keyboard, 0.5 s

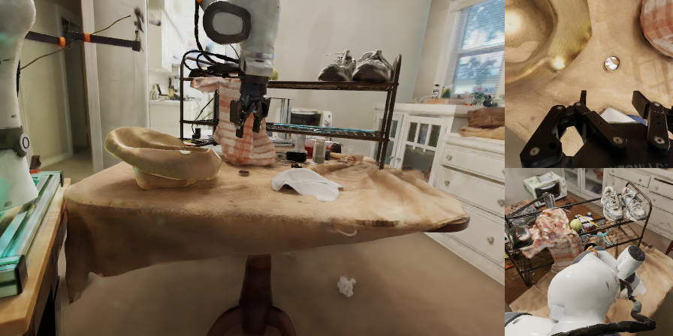R -8 86 794, -7 97 25, 63 -15 76, 65. Camera 238, 1 23 97, 100 -6 0

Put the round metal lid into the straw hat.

> a7 f16 w41 k7 q4 l3 x1
